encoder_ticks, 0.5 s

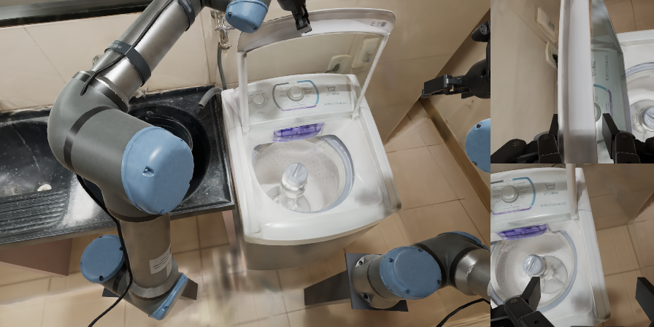R joints -71 -53 -111 -78 82 14, 367 -426 435, 49 2 -87, 3 -100 -1, 88. L joints -115 -112 -63 -63 77 54, 619 -120 443, 38 -43 -82, -92 -20 -33, 41. Camera -109 15 925, 48 3 -87, 5 -100 -1
1238,1448,781,1165,2985,2213,88,742,778,1332,1335,2919,2660,41

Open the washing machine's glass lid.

1238,1448,781,1165,2985,2213,88,770,725,1415,1273,2885,2672,40
